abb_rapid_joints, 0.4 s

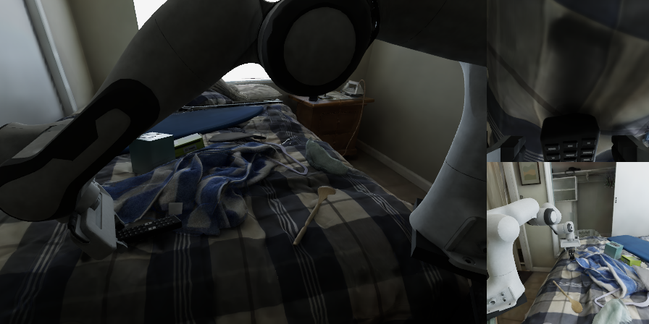R joints 32 77 -1 -49 -9 102 18, 597 331 130, -25 -36 -90, 88 -47 -6, 67. Camera 145 504 518, 49 -74 -46, -83 -55 -1
MoveAbsJ [32.5,76.6,-1.3,-49.4,-8.9,101.5,17.7], vmax, fine, tool0;
g_MoveTo 66.7;

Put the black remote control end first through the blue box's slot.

MoveAbsJ [32.3,76.4,-1.2,-50.3,-8.7,102.7,18.2], vmax, fine, tool0;
g_MoveTo 68.2;
